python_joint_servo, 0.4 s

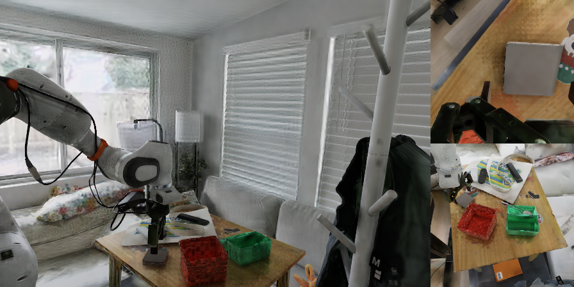R joints 5 -21 4 -150 1 129 48, 400 60 51, 0 0 -100, 64 77 0, 88. Camera -9 -703 519, 63 76 -14, 77 -63 4
arm.servo_j([0.080, -0.359, 0.068, -2.615, 0.024, 2.256, 0.832])
arm.gripper.move(0.088)

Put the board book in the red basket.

arm.servo_j([0.081, -0.306, 0.089, -2.639, 0.031, 2.335, 0.885])
arm.gripper.move(0.087)
